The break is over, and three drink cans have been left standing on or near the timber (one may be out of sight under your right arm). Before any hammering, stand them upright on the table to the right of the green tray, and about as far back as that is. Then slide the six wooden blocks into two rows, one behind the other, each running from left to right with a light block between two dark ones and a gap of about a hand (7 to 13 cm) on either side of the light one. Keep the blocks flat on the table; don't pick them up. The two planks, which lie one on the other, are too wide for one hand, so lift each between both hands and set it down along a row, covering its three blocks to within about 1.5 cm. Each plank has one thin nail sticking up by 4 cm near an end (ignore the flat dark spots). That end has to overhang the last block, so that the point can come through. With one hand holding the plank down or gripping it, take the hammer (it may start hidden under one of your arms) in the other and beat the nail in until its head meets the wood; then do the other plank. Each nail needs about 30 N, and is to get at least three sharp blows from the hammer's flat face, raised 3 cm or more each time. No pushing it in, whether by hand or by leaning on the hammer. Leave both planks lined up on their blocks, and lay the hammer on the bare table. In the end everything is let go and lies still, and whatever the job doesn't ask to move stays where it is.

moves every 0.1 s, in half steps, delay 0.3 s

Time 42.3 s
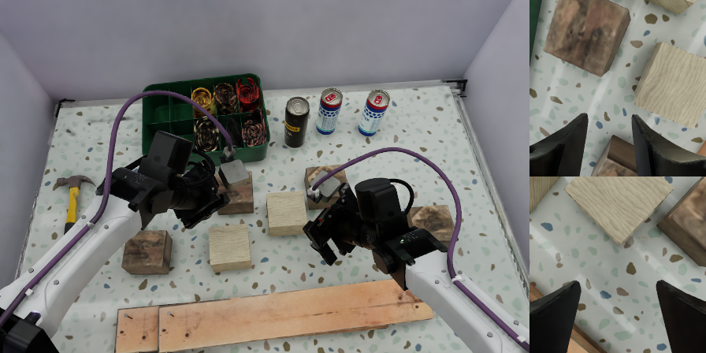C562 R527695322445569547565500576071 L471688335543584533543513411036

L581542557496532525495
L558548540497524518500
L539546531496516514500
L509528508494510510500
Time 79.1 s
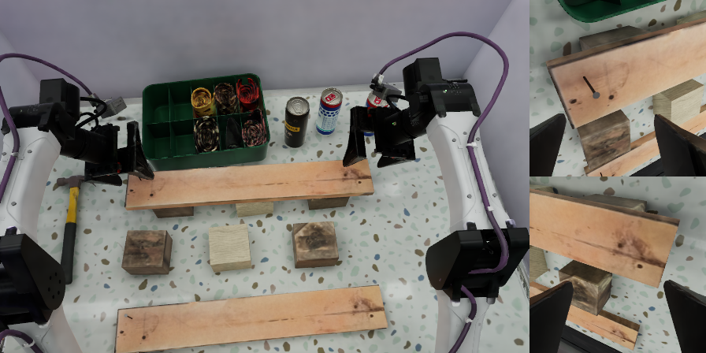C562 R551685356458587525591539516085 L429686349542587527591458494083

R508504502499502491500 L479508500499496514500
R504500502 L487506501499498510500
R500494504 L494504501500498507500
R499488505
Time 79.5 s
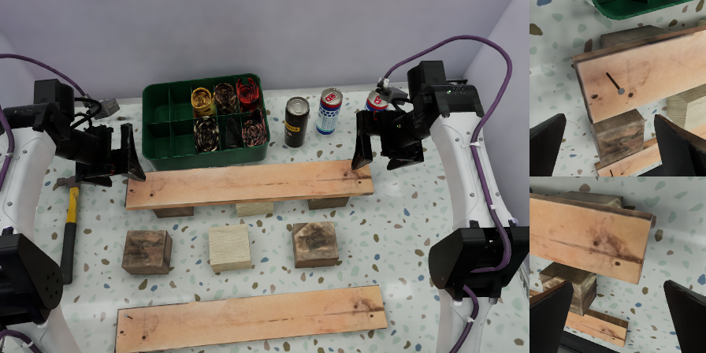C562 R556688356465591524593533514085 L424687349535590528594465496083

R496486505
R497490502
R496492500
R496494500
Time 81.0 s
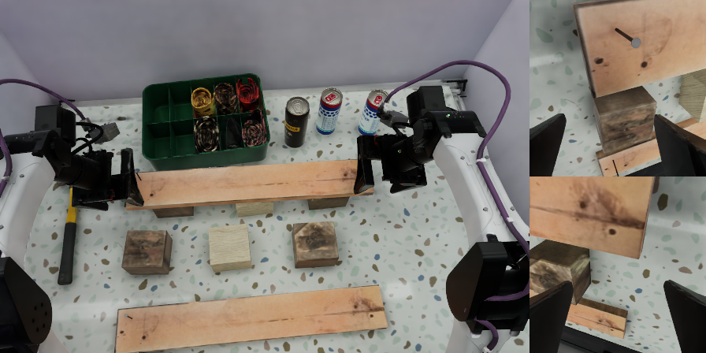C562 R556692341467592521594531514085 L424691333530592525595469498083

R488548375510500501500 L512542357
R490546372510500501500 L514546356
R492542378510500501500 L513552363503502498500
R493542384510500501500 L513556370
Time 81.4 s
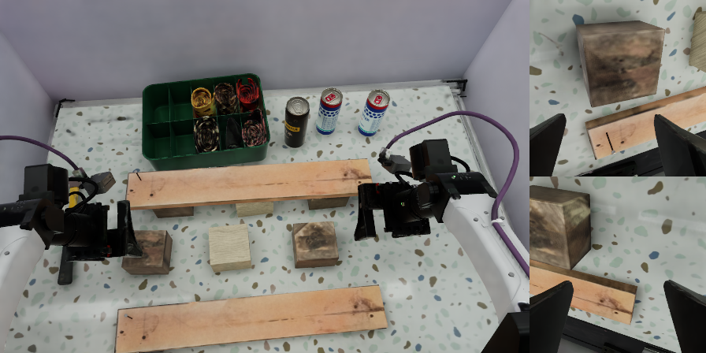C562 R555697317466592522594531515085 L426694307530592527595470499083

R494538406505500501500 L511550399501502497500
R496534421500498500500 L511542420
R499524459 L509524456
R500518479 L508514474495502496500
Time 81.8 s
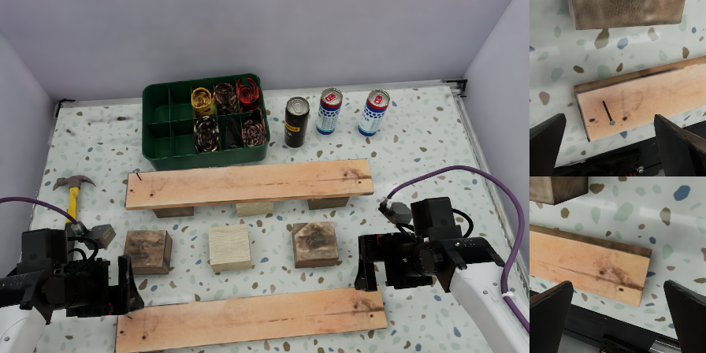C562 R554703295466591523594531516085 L428703285528591529596470500083

R500514493 L507508484494502494500
R500514493 L506508487494502494500
R500514493 L506506487494502494500
R500514493 L506506487494502494500
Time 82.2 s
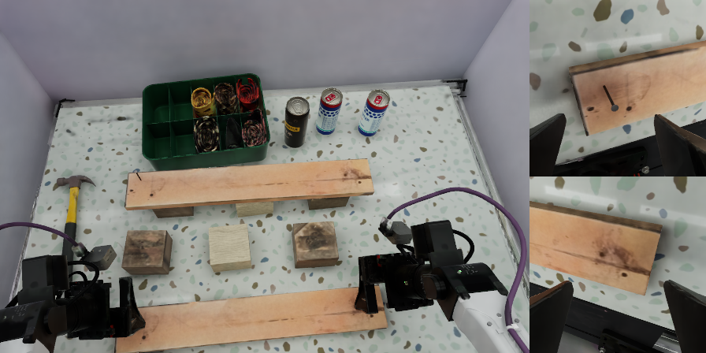C562 R553705288465591523593531517085 L429706279528591531596471500083

R500510496 L506506487495502496500
L506506490
L505504493
hold
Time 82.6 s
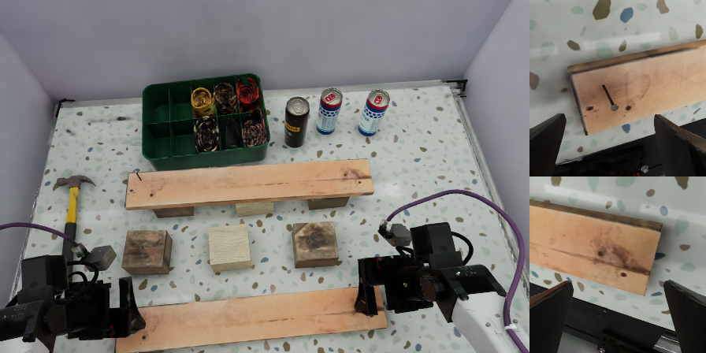C562 R553706287465591522593532517085 L429706278529591530595470500083

hold
hold
hold
R499520498 L503518498
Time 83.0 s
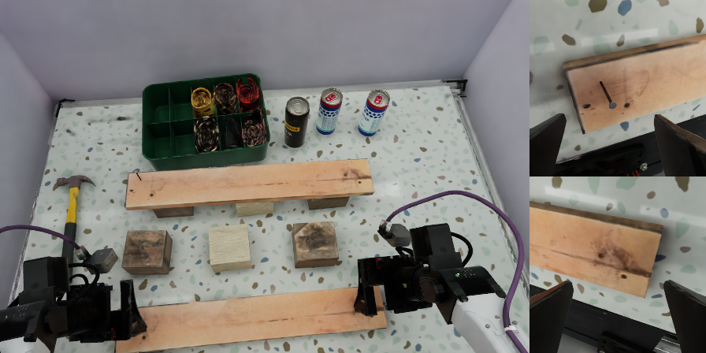C562 R553706288465591523593532517085 L429707277530591528595469500083

R495540499 L505538497
R489548497 L509544499
R488544503 L511538512
R490526510 L508518521508498502500
R495514512 L502508524508496502500
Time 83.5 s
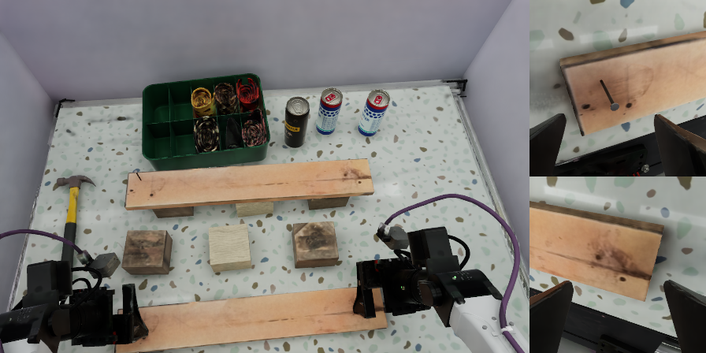C562 R553709287465591523593531517085 L430710274531592526595468501083

R499506510 L496502521506494503500
R500506504 L496500516504494502500
R501508502 L496500514502494503500
R500508500 L497502511
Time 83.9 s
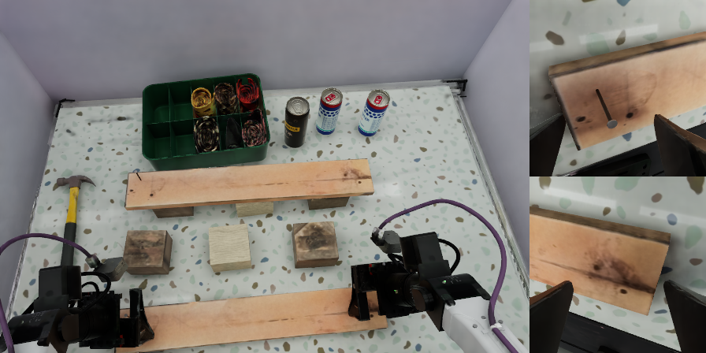C562 R551713287465591523593531518085 L432714275531591527595468498083

R500506500 L496502509
R500504500 L495500507
L497500506
hold
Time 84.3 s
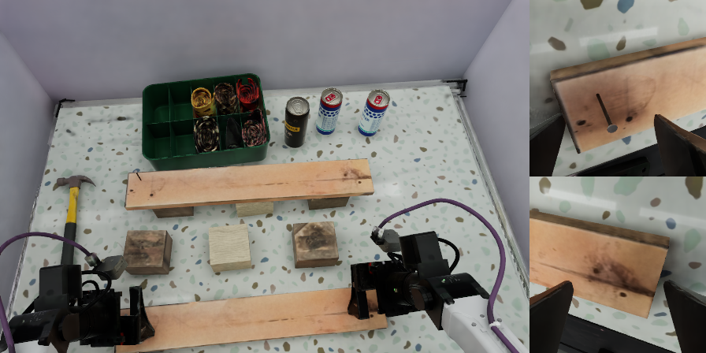C562 R551714288465591524593531517085 L432714276531591528595468499083

hold
hold
hold
hold
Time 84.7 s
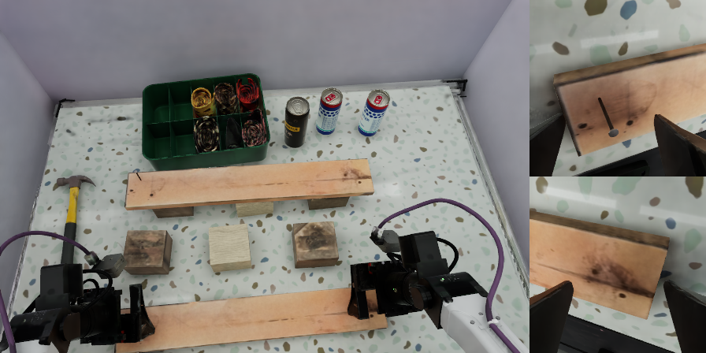C562 R551714287466591523594531517085 L431714277530591529595469501083

R493498500 L506498499
R486498499 L514498501
R478498499 L522498501
R477498500 L524498502
R481498499 L523496503501498495500
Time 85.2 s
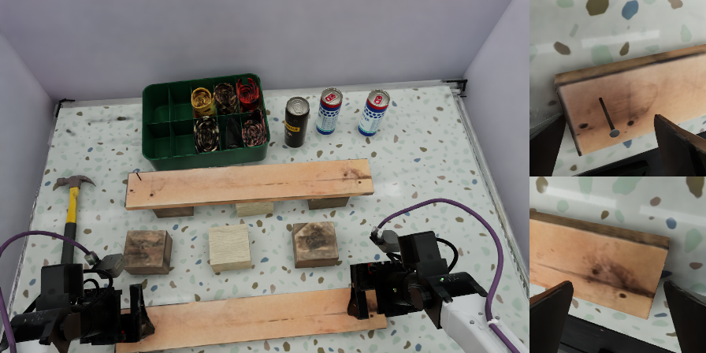C562 R551714287466591523593531517085 L431714277529591529595470500083

R482496501501500506500 L523496503501498490500
R482494501501500509500 L523494503502498487500
R481494499502500511500 L522494501504500486500
R481494499502500511500 L522494501504502486500
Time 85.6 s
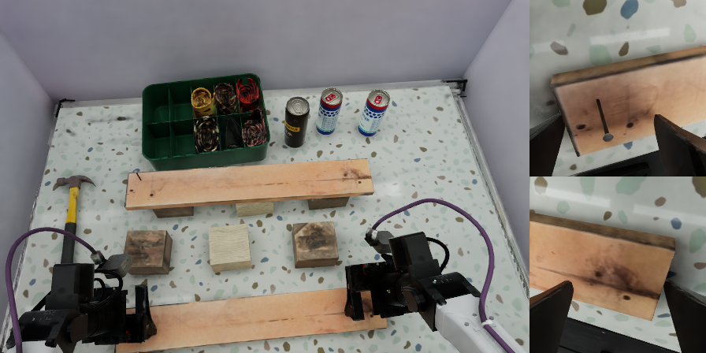C562 R550715287470592523595527517085 L432715277524593528597475500083

R481494499502498511500 L522494501504502486500
R481494499502498511500 L522494501502502487500
R483494498501498509500 L522494501501502486500
R483494498501498509500 L522494501501502486500
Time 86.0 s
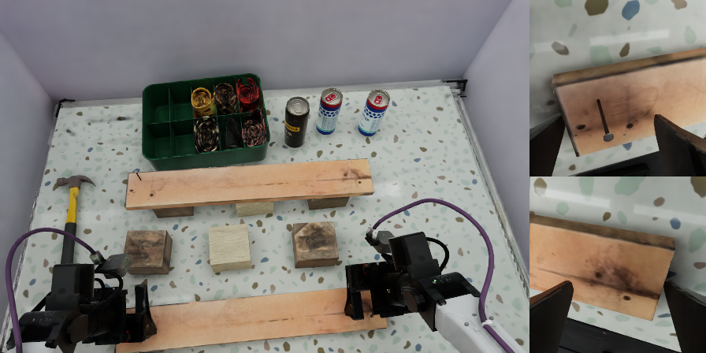C562 R550715287470592523595527516085 L432715277524593528597475501083

R483494498501498509500 L520494502502502487500
R483470498501498509500 L520468502502502487500
R483444498501498509500 L520442502500502488500
R483414498501498509500 L520414502500502488500
R483388503503498510500 L519392505502502487500
R481376507503496510500 L519386501502504487500
R482378497501496509500 L520390491497504488500
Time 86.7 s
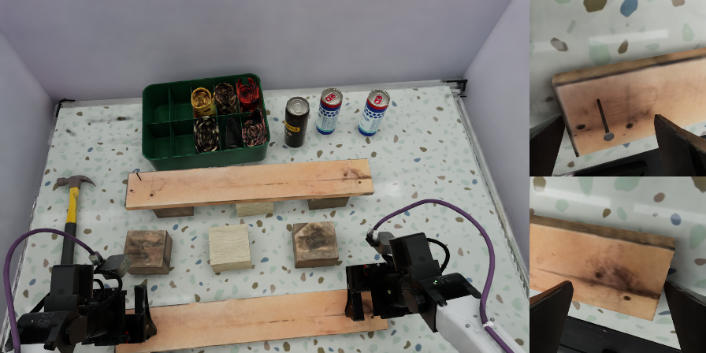C562 R550713286470593522595527515085 L432713276524593528597474502083

R484392488496496509500 L521402484493504488500
R484402484494496510500 L521412481493504488500
R486428483494496510500 L521440481493504488500
R484450484496496509500 L521462484493504488500
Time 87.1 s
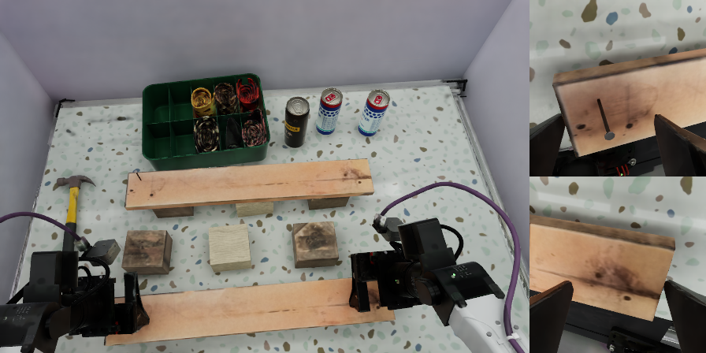C562 R550699289470592526595526516085 L432697279524592532597475501083

R484468484496496509500 L520478486493504488500
R482470489499496510500 L520480491496504489500
R481470495502496511500 L519480496498504489500
R481470499503496512500 L518478499501504490500
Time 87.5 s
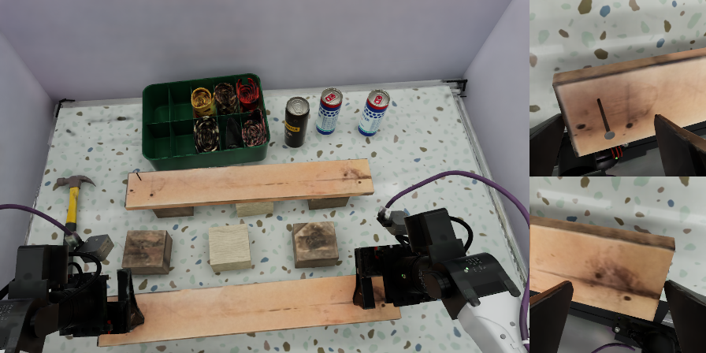C562 R550692288471593524595526515085 L432691278524592530597474501083

R481470499504496511500 L517480502501504490500
R481476499504496511500 L516486500501504490500
R481482499502496511500 L516492500499502491500
R482484501502496511500 L515492498499504491500
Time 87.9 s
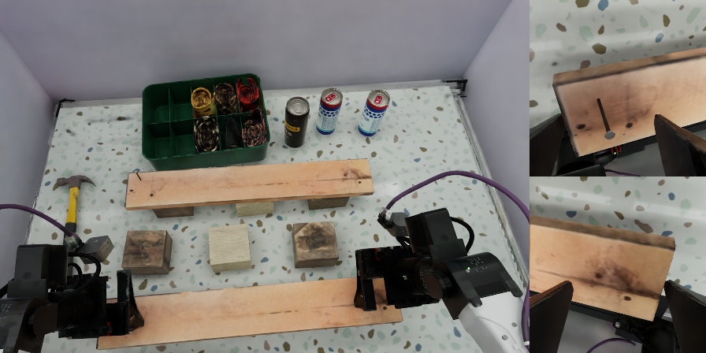C562 R551691287471593523595526515085 L432690277525592529596474502083

R480484502502496511500 L516492500499502491500
R480486502502496511500 L516492500499502491500
R480486502502496511500 L516492500499502491500
R480486502502496511500 L516492500499502491500
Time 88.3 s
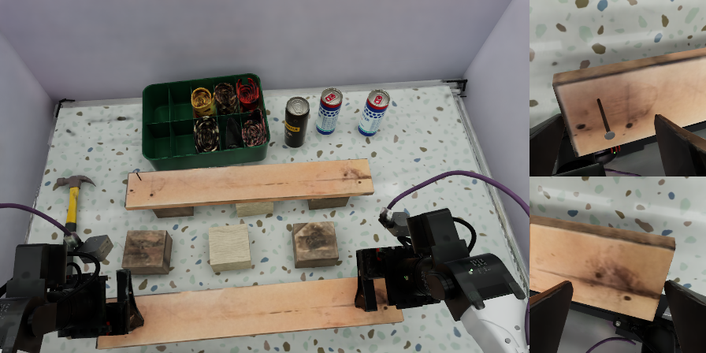C562 R551690287471593523595526515085 L432689277525592529596473502083

R480486502502496511500 L516492500499502491500
R480486502502496511500 L516492500499502491500
R480486502502496511500 L516492500501502490500
R481486504502496511500 L516492500501502490500
R475484524502498511500 L508492526501504490500
R467484547502498511500 L498490549501504490500
R460486571502500511500 L489490578502506492500
R455492586502500511500 L484492600505508493500
R453494594504502511500 L480492606509510492500
R452490597506502510500 L477488608512510493500
R451490600508502509500 L477486608512510493500
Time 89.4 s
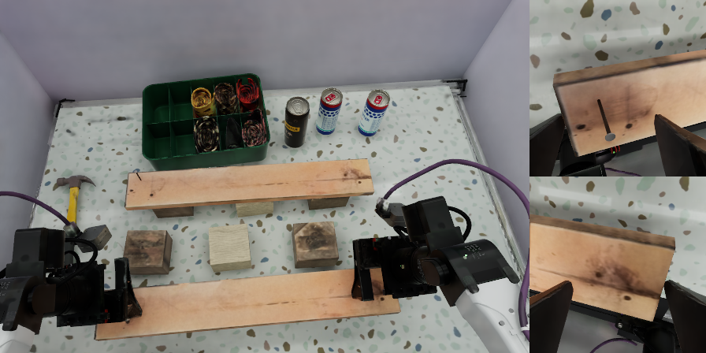C562 R549689292471593522595526515086 L431689283526593525596473504083

R453490599506502510500 L478490605510512494500
R456500592505500509500 L480500593509512495500
R461510585505500509500 L481510578507510496500
R466522568507500508500 L483520558507510496500
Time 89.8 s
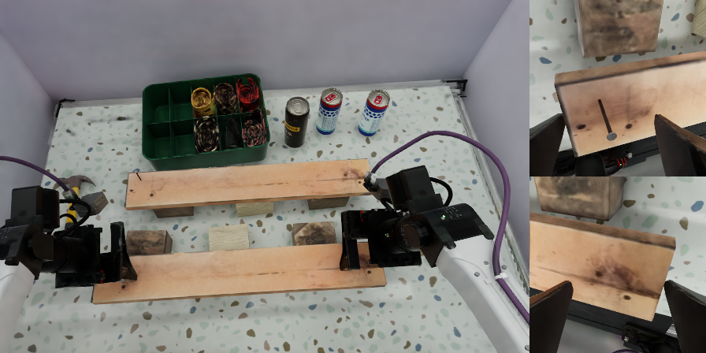C562 R545689305470593522595527513086 L426689299527593526596472503083

R469528557507498508500 L484526544505508497500
R472530548507498508500 L487530533503508498500
R473530546507498508500 L485530527504506500500
R475518537507498508500 L489518518504506500500
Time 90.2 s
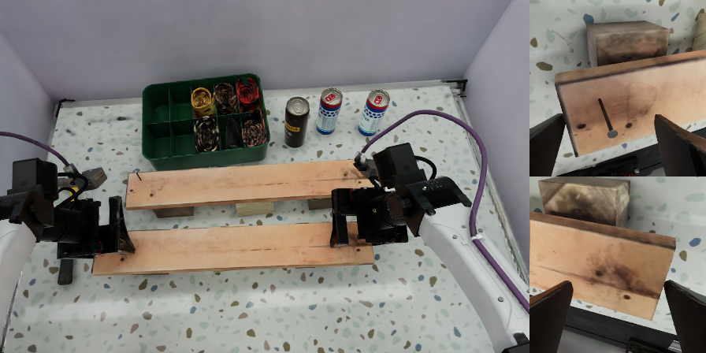C562 R542692315470593522595528511086 L423692311529592527595470500083

R478508529508498507500 L492508509504506502500
R481500523507496508500 L493504500501506502500
R482498517506496506500 L495504496499506503500
R483498514506496506500 L496504493
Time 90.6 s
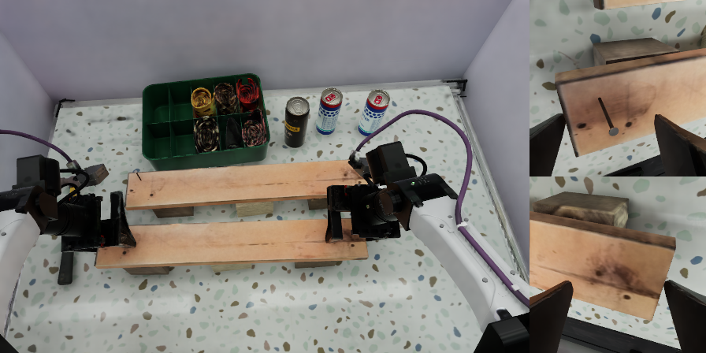C562 R540696319470593522595528511086 L421696316531591528595468499083

R483498514506496506500 L496502493
R483498514506496506500 L496502493
R484498512503496505500 L496502493
R486496508503498505500 L499502494
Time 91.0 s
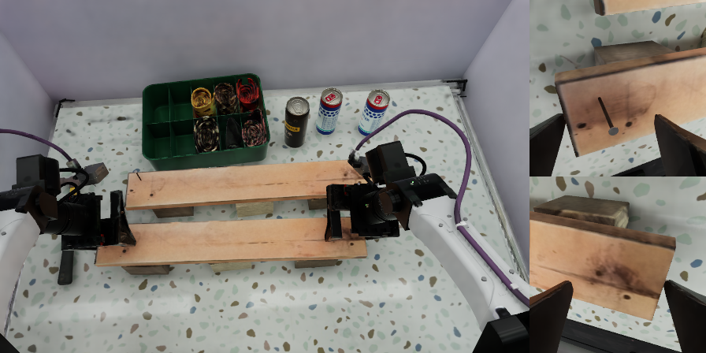C562 R540696320470592523595529511086 L421696316531591529595469498083

R489494504 L500500493
R491492501 L501500495
R493494500 L501500495
R492494498 L501500495
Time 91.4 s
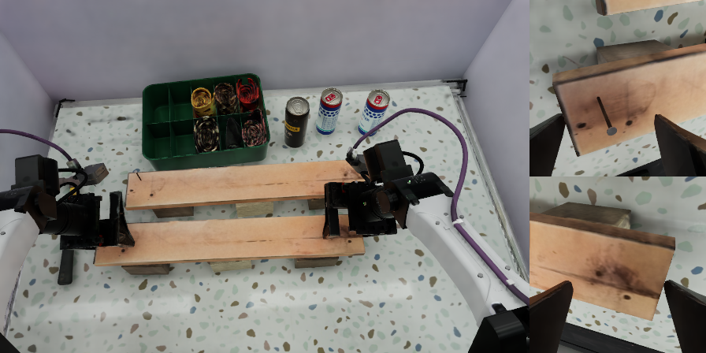C562 R539697321469592524595529512086 L421696316530591529595469496083

R492494498 L501500495
R492494498 L501500495
R492494498 L501500495
R492494498 L501500495
R492494498 L501500495
R492494498 L501500495
R492494498 L501500495
R492500498 L501506495
R492506498 L501512495
R492512498 L501520495
R493520495 L503526494
R493520492 L504526491
R495522487 L506522490
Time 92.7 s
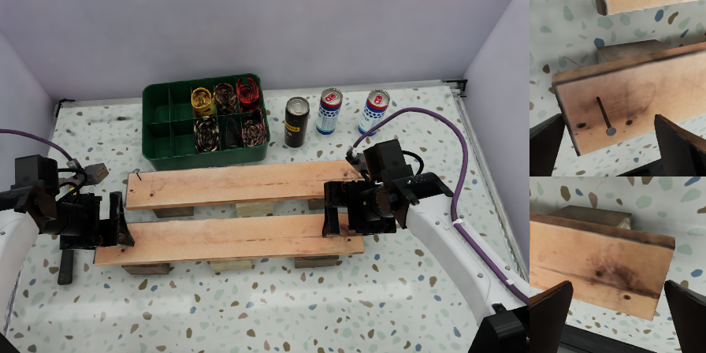C562 R539697322469591526595529512086 L420696316530591529595470496083

R513516486495498503500 L489514488
R531514486495498503500 L470510487
R543490487494498501500 L460486486
R561470486494500497500 L454462488
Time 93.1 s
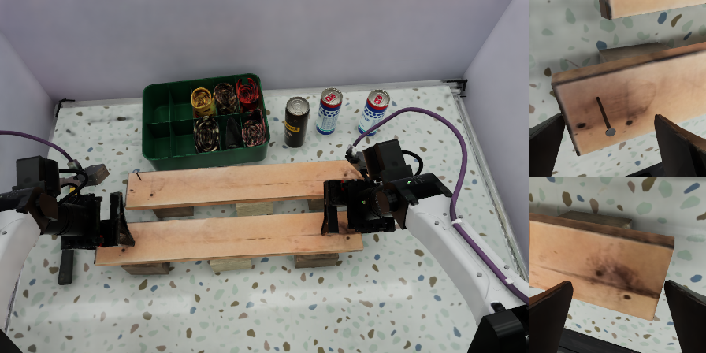C562 R539697323468591527595529513086 L420698317530591529595470496083

R567452484494502490500 L456442491
R570440485495504484500 L456436491499500510500
R569460479493504481500 L459464485496498514500
R575492470490506475500 L457494478492498518500
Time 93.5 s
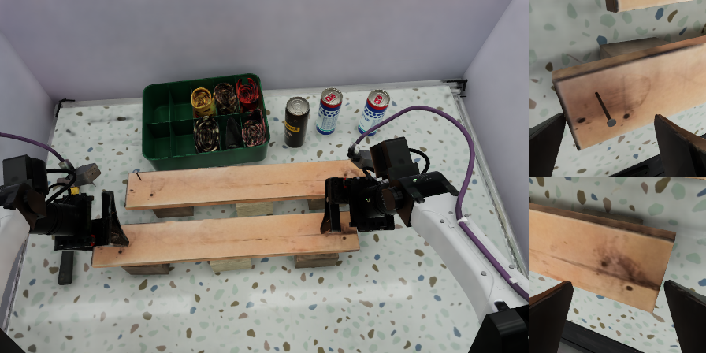C562 R537694324460588526591538515085 L418694316536589528593464496083

R579514466487508473500 L456512477490496519500
R580520467487510470500 L455516482492496523500
R579518473490510471500 L452514489495496524500
R578518476492510470500 L451516491495496524500
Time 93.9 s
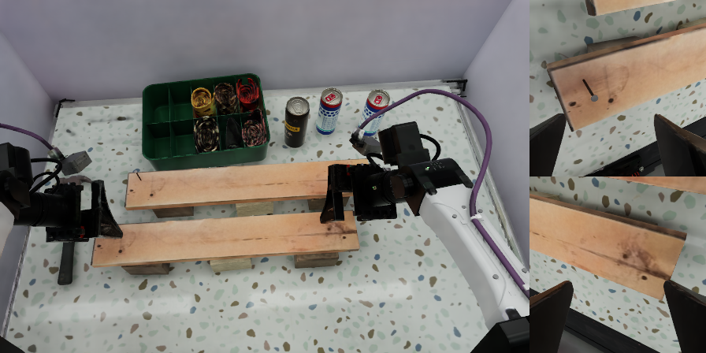C562 R536685325454585527589542519085 L419686317540587529591460493083

R573516479493510472500 L454514492495496524500
R558518480494508473500 L458514492495496524500
R543520482495506475500 L465512492496496521500
R532524488495506480500 L472510495496496516500
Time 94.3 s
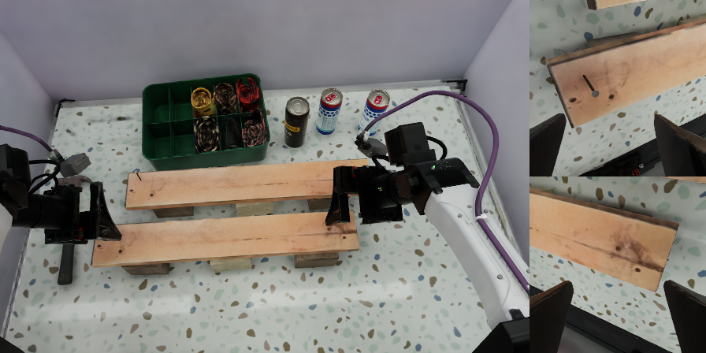C562 R539685324455586525589541517085 L418686316540587529591460494083

R525522495495506484500 L479508496496496514500
R517512502498504489500 L485506497499498510500
R508506507500504493500 L492504498499498505500
R503504505
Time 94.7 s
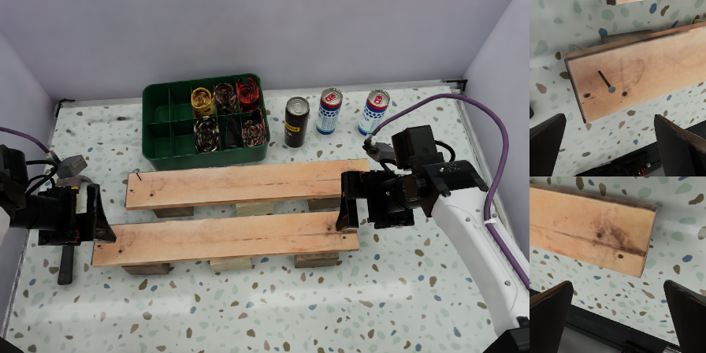C562 R544686321462589524592535515085 L415687315535590528594465495083

R499502505
R496500505
R496500505
R496500505
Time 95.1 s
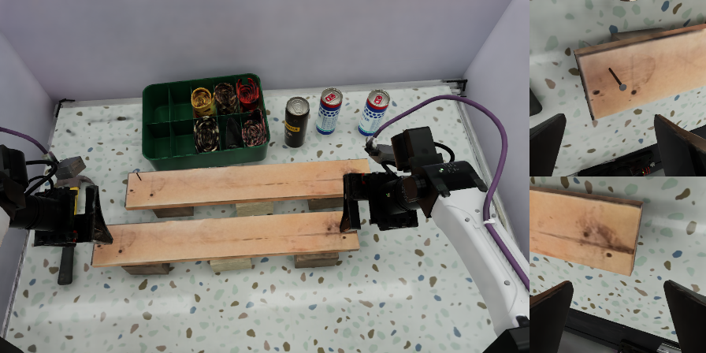C562 R546687321467591524594531514085 L413688315531591527595469496083

R496500505
R495500503
R496500505
R498500504
R498500504
R498500504
R496500505
R480498514497510488500 L479478519502494511500
R461498525494518473500 L453460539502488524500
R431502540494520462481 L418444589514482540500
R413512541493518456481 L393444627520480551500
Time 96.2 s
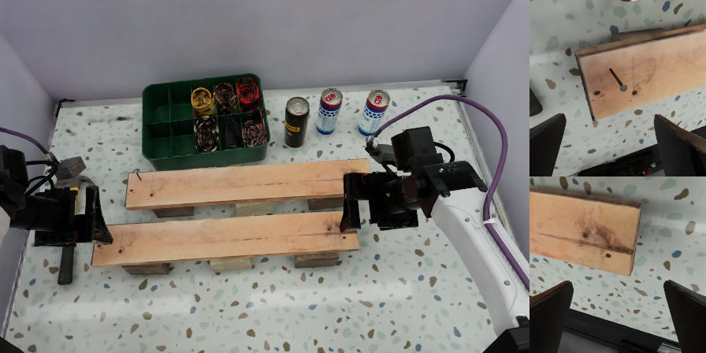C562 R546687322467591525594530513085 L413688315531591527595469496083

R404520546495516455470 L382478644521478552483
R404524553497514455482 L379506655522476554483
R412528560505512465479 L390552637520478551483
R420532562511510475490 L400582623521478548494
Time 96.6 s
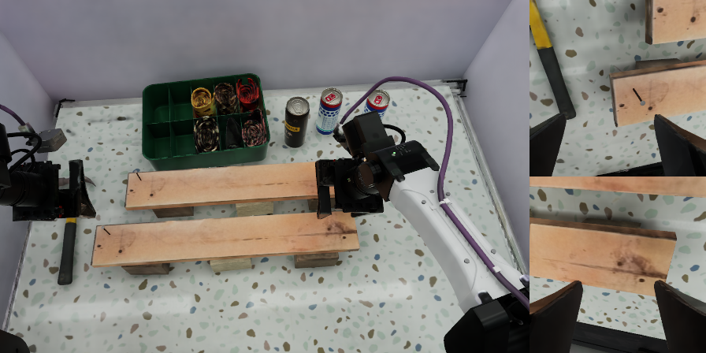C562 R531687329479594526598519510064 L403678328514591539599485500080

R462540531508508482493 L419604595516482539495
R494540510504506486500 L434618577510486533500
R516536488500506488500 L453604559505490525500
R518536483501504490500 L467584547504492519500
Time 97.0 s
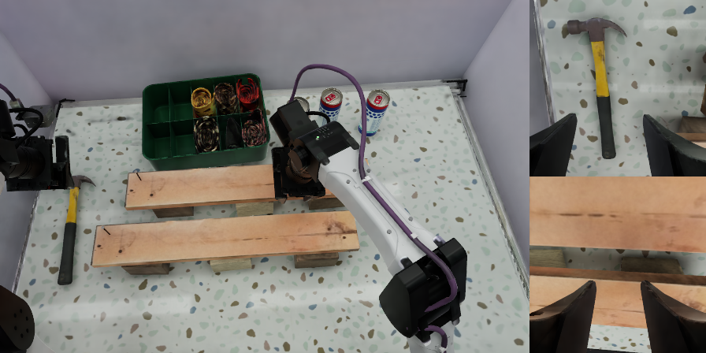C562 R512693340490595529599508509041 L388685345491588546600505508061

R516518479502504492500 L481548534504496514500
R510496481509502495500 L488522528504496511500
R508474482510502497500 L492512523503498510500
R510468473509500495500 L496514516501498506500
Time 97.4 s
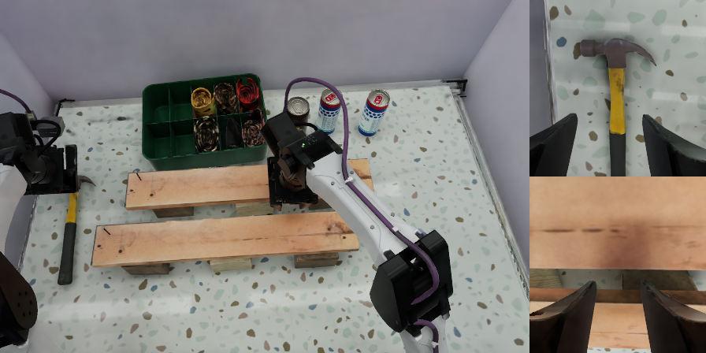C562 R513702338495597525600503507041 L382700350483587546598513512061

R511468475506500494500 L498516513500498507500
R511474480504498495500 L499518510499498505500
R510476485504498495500 L501518509
R510476485503498494500 L500516504
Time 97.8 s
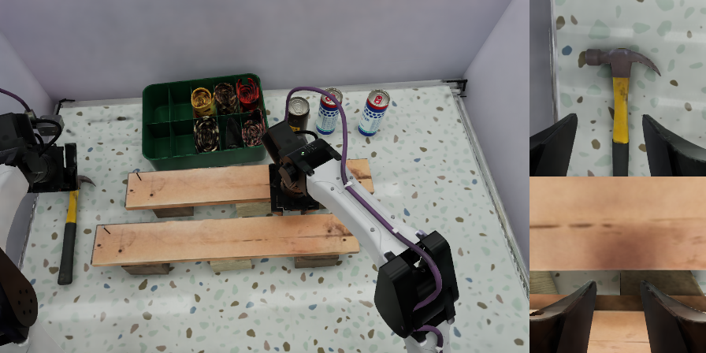C562 R513704336496597526600503506041 L381700352481585548598515513061

R510476485503498494500 L498508501
R510476485503498494500
R511478487 L498496501
R509482488 L500496500
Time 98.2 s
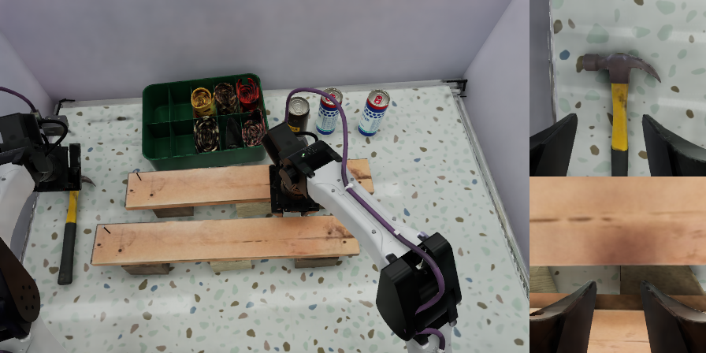C562 R513704336496596526600502506041 L381703353479586547598517513061

R509492492
R507504496
R505508497
R503508498
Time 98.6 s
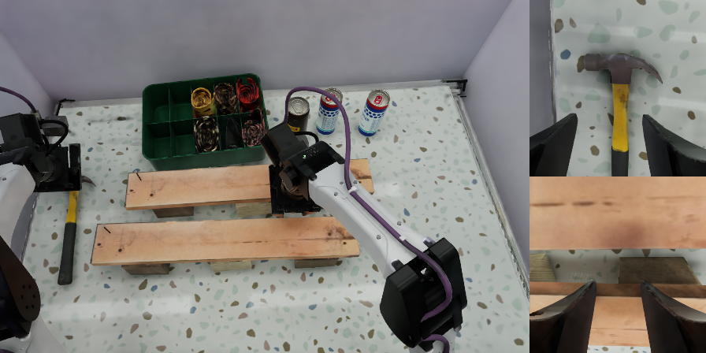C562 R514700335497596528600501506041 L381703353478585547598517514061

R503508498
R503508498
R503508498
R503508498
R503508498
R502506499
R502506499
R502506499
R502506499
R502506499
R502506499
R502506499
R502506499
R502506499
R500504500
R500504500
R498504501
hold
R498504501
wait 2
R497498502
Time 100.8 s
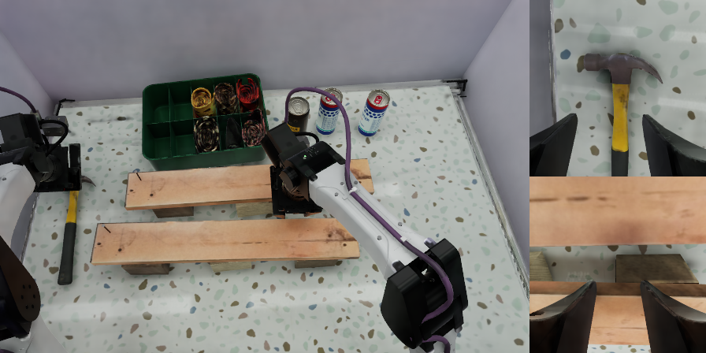C562 R515700334498596528600500507041 L381703353478585547598517514061

R497496502
R497496502
R496462500500504504500 L498518497500500500488
R492428498499508503500 L499540494500500500488
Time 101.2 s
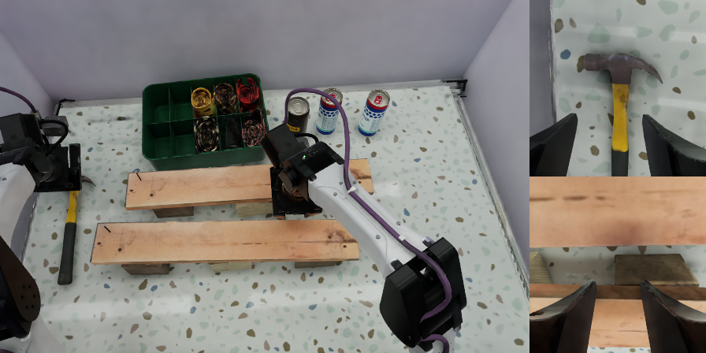C562 R515701334499596527600499507041 L381703353478585547598517514061

R492424474501512506500 L499560494500500500488
R491436452506514510500 L501570497
R500478428502514508500 L497564506
R497486428505510509500 L495562512
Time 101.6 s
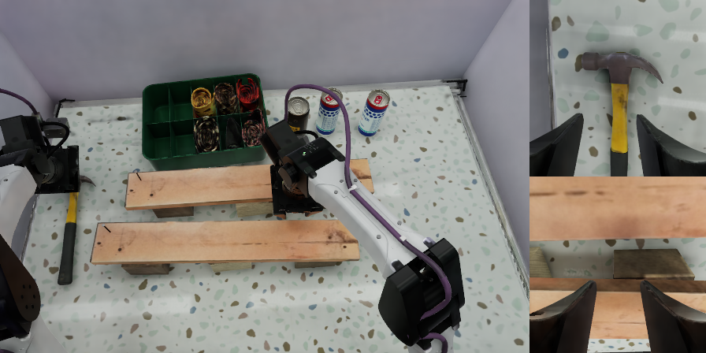C562 R515697334499596526600499506041 L381705352479586546598517514049

R491494464508508509500 L496552509
R492512486507506508500 L499548505
R493518500505506504500 L499542503
R496522498501504502500 L500538500
